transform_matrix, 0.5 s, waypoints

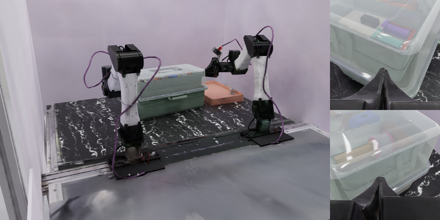R 459 -241 180, 45 89 -3, 89 -45 8, 0. L 380 186 171, 59 -80 -5, -81 -59 0, 0. Camera -919 553 583, 86 -35 -37, -38 -93 0
right matrix: -0.054 0.892 0.449 0.459 0.060 -0.446 0.893 -0.241 0.997 0.075 -0.029 0.180; gripper: 0.000
left matrix: 0.027 -0.806 0.592 0.380 -0.040 -0.592 -0.805 0.186 0.999 -0.002 -0.048 0.171; gripper: 0.000

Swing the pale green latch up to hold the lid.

right matrix: 0.024 0.864 0.504 0.463 0.051 -0.504 0.862 -0.252 0.998 0.005 -0.056 0.164
left matrix: 0.034 -0.784 0.620 0.381 -0.046 -0.621 -0.783 0.189 0.998 -0.001 -0.057 0.167
